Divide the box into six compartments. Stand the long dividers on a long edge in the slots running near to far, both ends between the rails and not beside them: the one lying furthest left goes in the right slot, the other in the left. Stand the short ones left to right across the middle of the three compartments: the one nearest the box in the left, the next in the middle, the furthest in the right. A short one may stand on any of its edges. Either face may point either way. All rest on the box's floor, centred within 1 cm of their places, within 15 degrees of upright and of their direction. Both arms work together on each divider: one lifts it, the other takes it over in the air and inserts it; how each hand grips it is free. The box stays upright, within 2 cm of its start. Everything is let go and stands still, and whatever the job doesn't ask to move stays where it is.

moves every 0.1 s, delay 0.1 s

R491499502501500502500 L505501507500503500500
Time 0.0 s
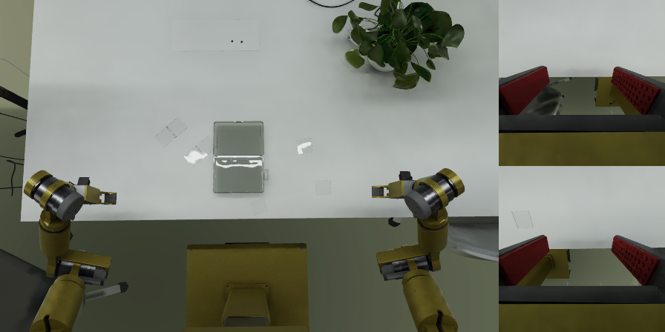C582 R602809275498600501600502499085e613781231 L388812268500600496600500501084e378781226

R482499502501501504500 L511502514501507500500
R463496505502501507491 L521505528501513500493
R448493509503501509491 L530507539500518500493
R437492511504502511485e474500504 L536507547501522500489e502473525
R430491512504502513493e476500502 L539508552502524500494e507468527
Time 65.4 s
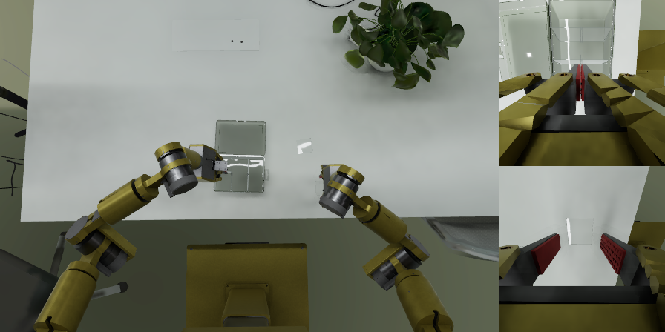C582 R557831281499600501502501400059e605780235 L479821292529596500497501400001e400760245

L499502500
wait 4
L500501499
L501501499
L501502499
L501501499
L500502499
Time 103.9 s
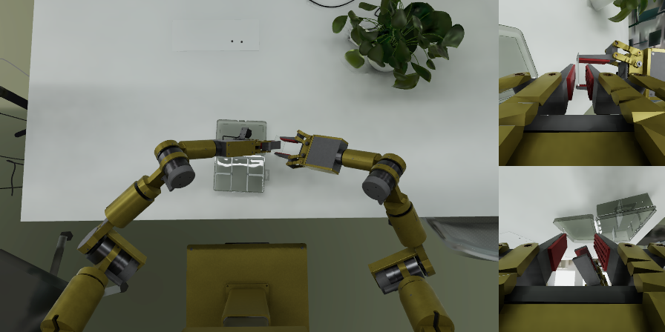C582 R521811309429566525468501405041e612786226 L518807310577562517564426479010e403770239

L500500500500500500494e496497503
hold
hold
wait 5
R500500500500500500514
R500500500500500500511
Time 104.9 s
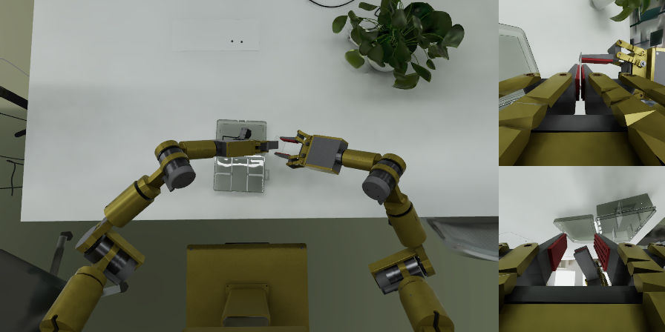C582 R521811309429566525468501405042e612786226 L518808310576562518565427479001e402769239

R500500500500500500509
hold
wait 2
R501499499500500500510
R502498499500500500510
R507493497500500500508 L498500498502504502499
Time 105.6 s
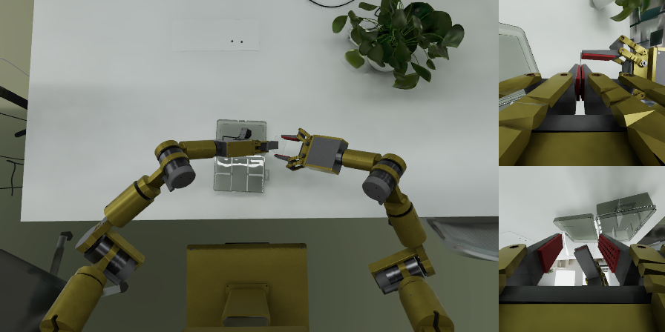C582 R521810309429566525468501405056e612786226 L518808310576562517565427479001e402768240

R512489496 L495499496503508505499
R526483499 L489498492506516510499e497468519
R538478502 L485497489510523513499e501457522
R532484506 L480496490512527516499
R522492507 L480495487513530518499
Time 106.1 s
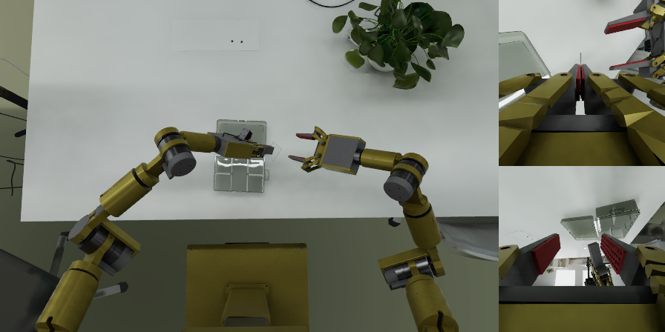C582 R532802309429566525468501405060e618784227 L513807306568573504565442451001e403756246

R510496504 L481493486513531518499
R503499501 L481494487513530518499
L481494487513530518499
L480495486513531519499
L480495486514531518499e528487494
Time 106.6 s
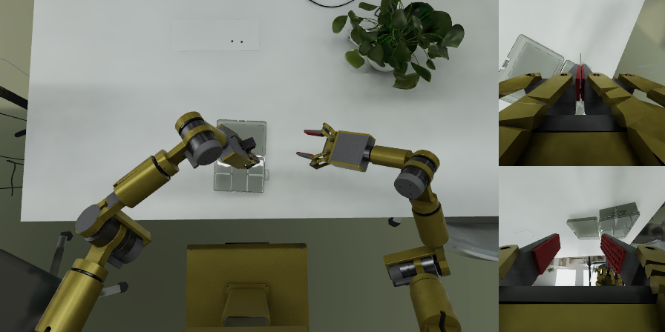C582 R536800310429566525468501405060e620782228 L502805297537592492536477410001e416735251

L481495486514531518499e523500493
L487507488509523513499
L491517492506516508499
L493521496503508501499e495528497
L497520499501502497499e490533496
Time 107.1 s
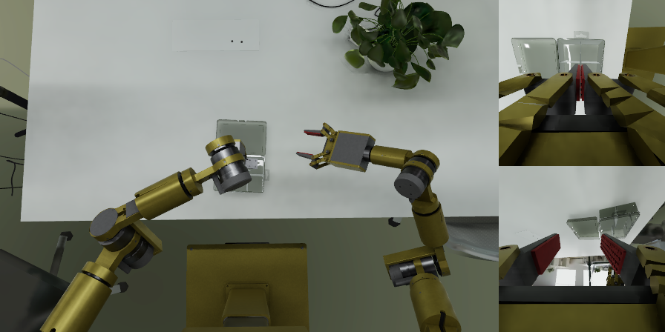C582 R536800310429566525468501405060e620782228 L494808292512599499497500400001e424734249

L499513498
L500504499
hold
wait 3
L498502501500500499499
L496505501500500498499
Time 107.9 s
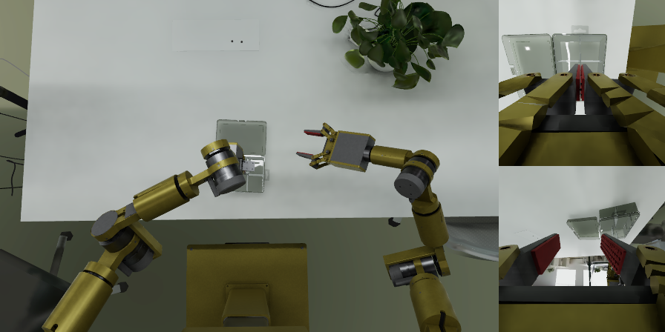C582 R536800310429566525468501405060e620782228 L493813291514599500496500400001e422742248

L496507501499500497499
L498508500
L499505500
L500502500e500507498
Le500506498
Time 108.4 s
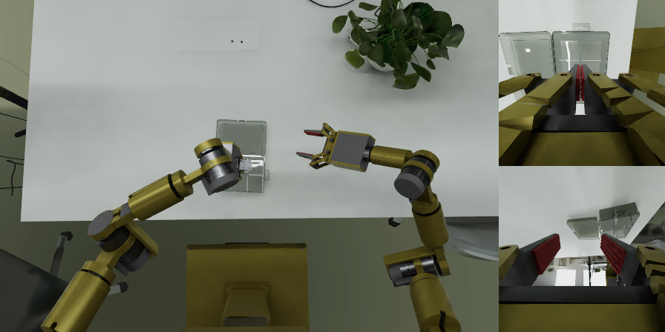C582 R536800310429566525468501405060e620782228 L492815292517599499496500400001e419745248

hold
hold
hold
L499501500500500499499
L499502499
L499503499
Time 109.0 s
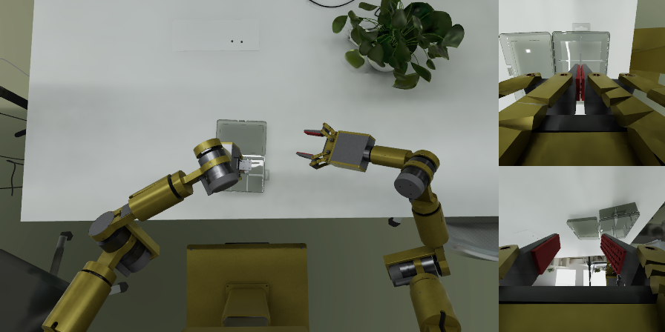C582 R536800310429566525468501405060e620782228 L492816292518598499496500400001e419746247

L500502499500500499499
L500502500
L499503500
L499503500500500499499
L499503499
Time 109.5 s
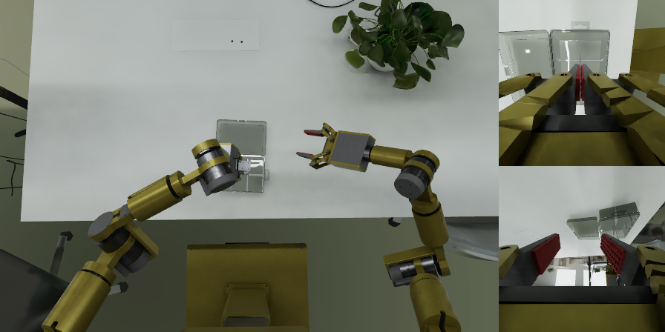C582 R536800310429566525468501405060e620782228 L492817291519598499496500400001e418748247

L499502499
L501502500500500498499
L502502500
L501502500
L501501500500500499499
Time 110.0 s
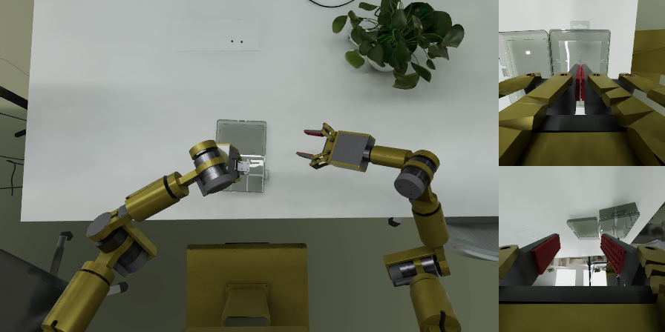C582 R536800310429566525468501405060e620782228 L492818291521598499496500400001e416750247

L502501500
L502502500500500498499
L502502499
hold
L500501500500500499499
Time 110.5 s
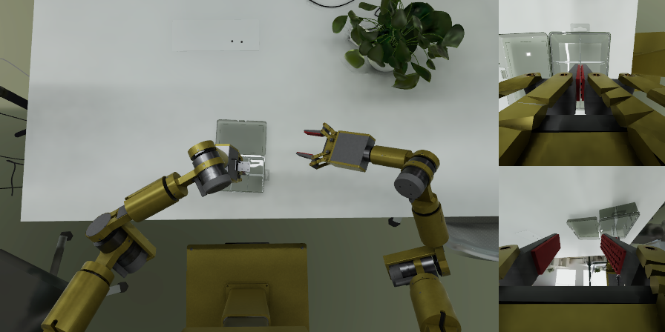C582 R536800310429566525468501405060e620782228 L493819291523597499496500400001e415751247

L500502500501500498499
L499503500501500497499
L499503500
L499502500500500498499
L499502499500500497499
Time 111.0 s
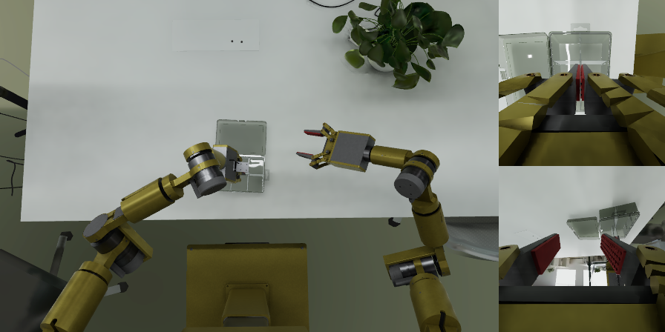C582 R536800310429566525468501405060e620782228 L493820291526597500496501400001e413754246

L498503499500499497499
L499503500
L499503500500500498499
L499502500500500497499
hold
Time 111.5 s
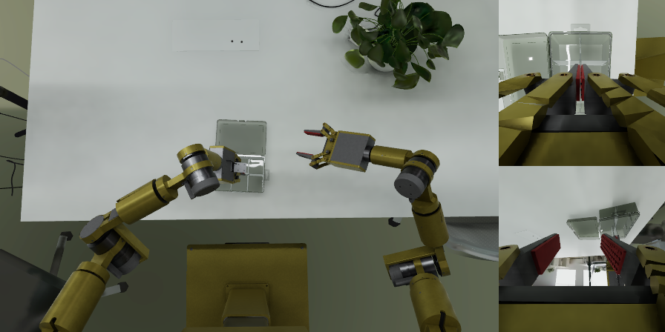C582 R536800310429566525468501405060e620782228 L493821291530595500496502400001e410757245

hold
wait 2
L500501500
L500502500
L499502499499501499499
L500502500
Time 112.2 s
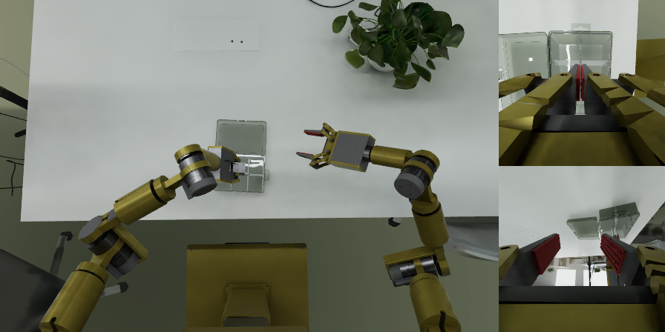C582 R536800310429566525468501405060e620782228 L493821291531595500496502400001e408758245

L500503500499500499499
L500503500
L500502500500500498499
L500502500
L499503500
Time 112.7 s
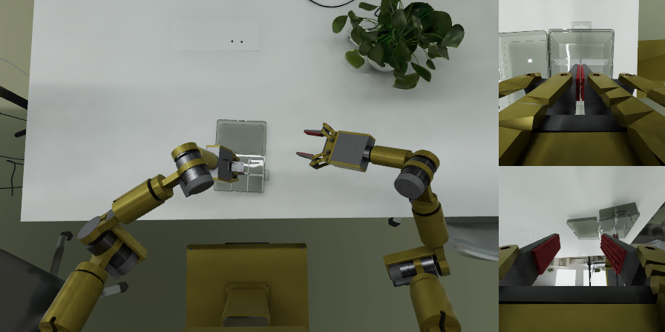C582 R536800310429566525468501405060e620782228 L492823292533594500496501400001e407759245

L500503500499501499499
L500502500
L500502500
L500502500500500499499
L500503500
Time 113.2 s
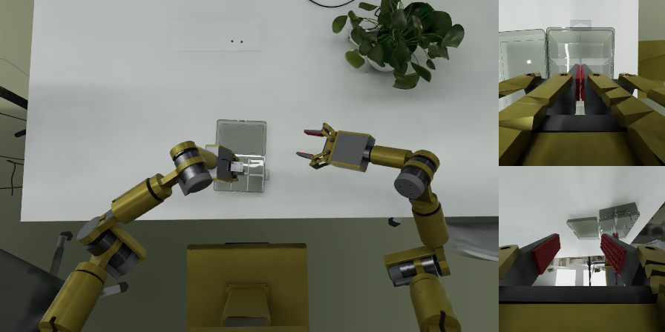C582 R536800310429566525468501405060e620782228 L492824292535594498495500400001e407759244

L500503500500500499499
L500502500
hold
L500502501500500499499
L500502501
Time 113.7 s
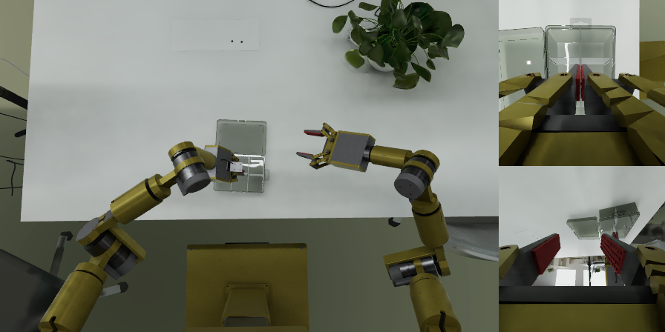C582 R536800310429566525468501405060e620782228 L492825292536593498495500400001e406761244

L500503500500499499499
L500503499
L500503499500500499499
L500502500
L500503500501500499499
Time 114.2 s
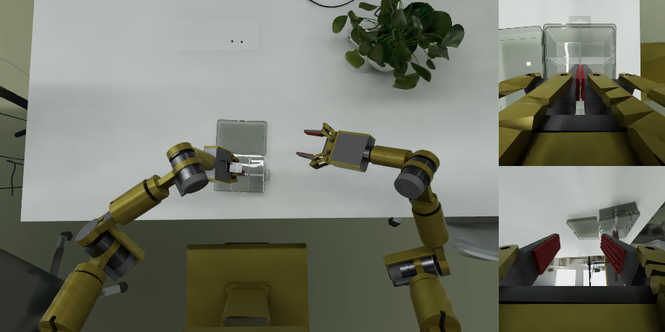C582 R536800310429566525468501405060e620782228 L492826291538593498496500400001e405762243

L500503500
L499502500500499499499
L500502500
L500503500
L500503499500501499499
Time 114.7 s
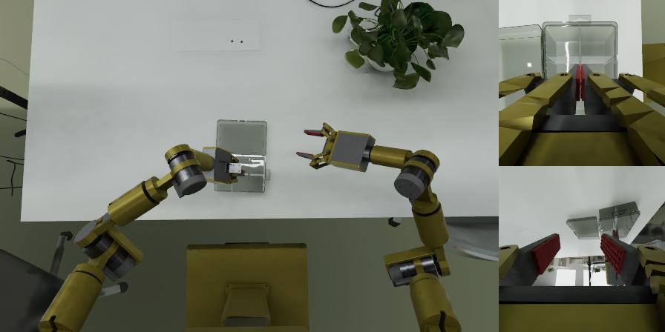C582 R536800310429566525468501405060e620782228 L492827291539592499496501400001e404764243

L500502499
L499503500
L500502500499500499499
L500502500
L499502500
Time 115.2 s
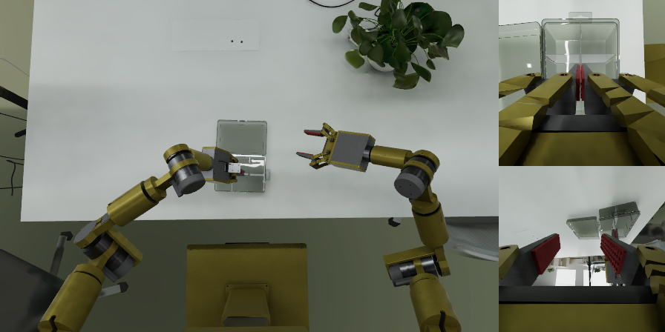C582 R536800310429566525468501405060e620782228 L492828292540592499496501400001e403764242

L500502500
L500502501500500499499
hold
hold
hold
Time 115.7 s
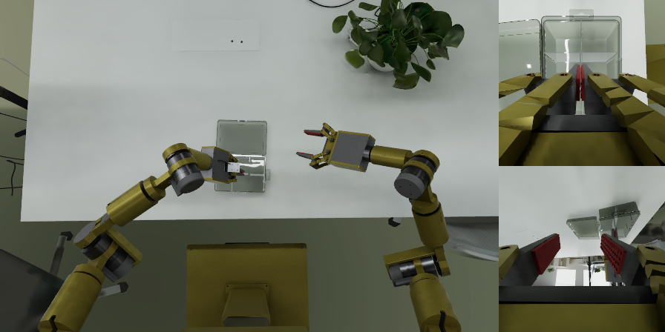C582 R536800310429566525468501405060e620782228 L492829292541591499496501400001e403765242

hold
L500500500500500500514
L500500500500500500512
L500500500500500500510
hold
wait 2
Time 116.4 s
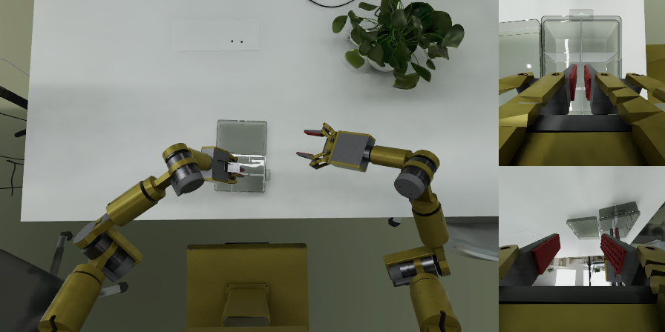C582 R536800310429566525468501405060e620782228 L492829292541591499496500400010e403765242

hold
L500500500500500500510
L500500500500500500510
L500500500500500500508
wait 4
L497491500
L493483500
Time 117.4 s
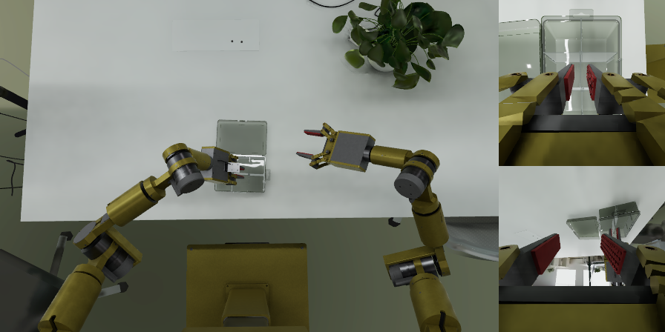C582 R536800310429566525468501405060e620782228 L492829292541591499496500400018e402764242

L492467500500500500505
L493455499500500500505
L493460496501500499526
L491470491500500499524
L491476490500500500535
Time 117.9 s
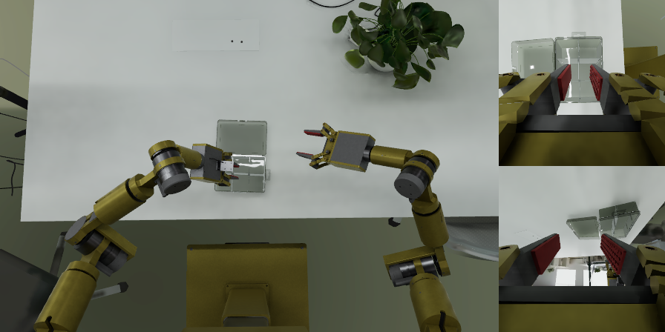C582 R536800310429566525468501405060e620782228 L488811290541591498495500400035e399759245

L492478491501500500522
L494485493500500500521
L496490496500500500510e493493503
L498495498500500500506e495495502
hold
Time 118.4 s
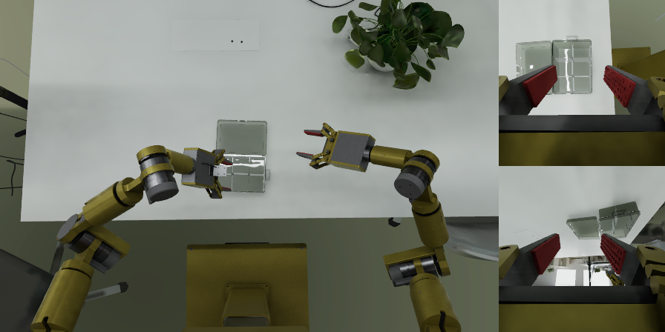C582 R536800310429566525468501405060e620782228 L484803286541591498495500400067e395757246

hold
hold
hold
hold
hold
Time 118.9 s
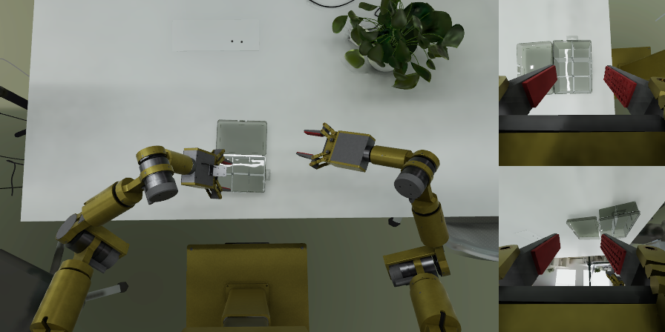C582 R536800310429566525468501405060e620782228 L484803286541591498495500400068e395757246

hold
hold
hold
hold
hold
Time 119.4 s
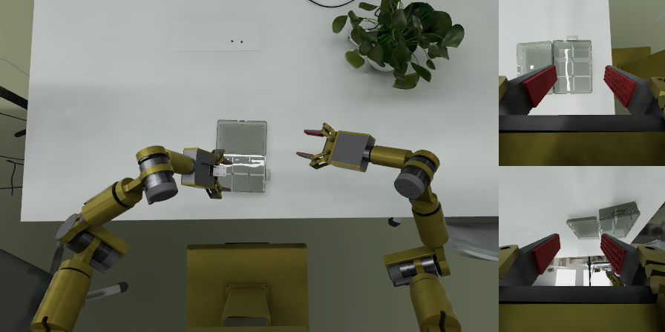C582 R536800310429566525468501405060e620782228 L484803286541591498495500400068e395757246

hold
hold
hold
hold
hold
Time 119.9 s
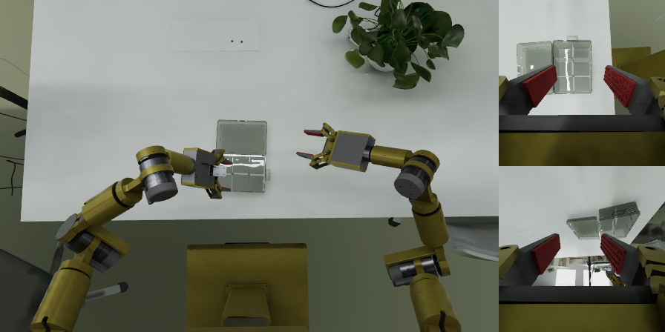C582 R536800310429566525468501405060e620782228 L484803286541591498495500400068e395757246

done
